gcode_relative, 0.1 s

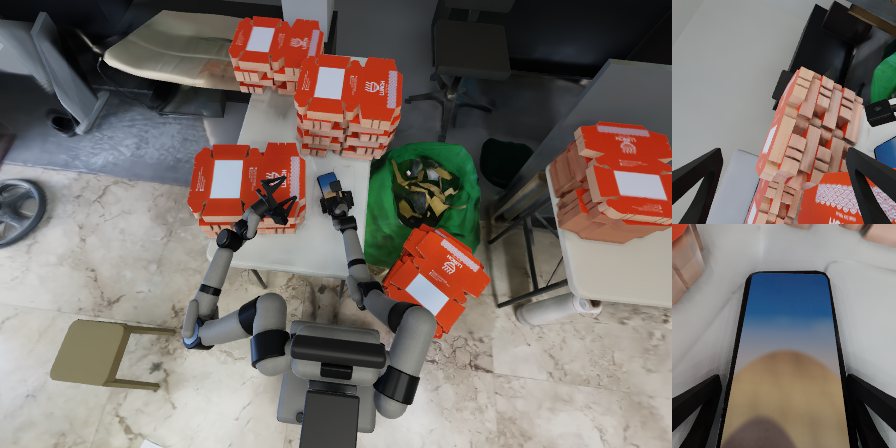R 645 72 12, 75 35 -57, 43 -90 0, 89. L 493 207 309, 73 -68 5, -23 -32 -92, 89. Camera -35 14 1244, 41 2 -91, 10 -99 2

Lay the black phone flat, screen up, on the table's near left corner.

G4 P0
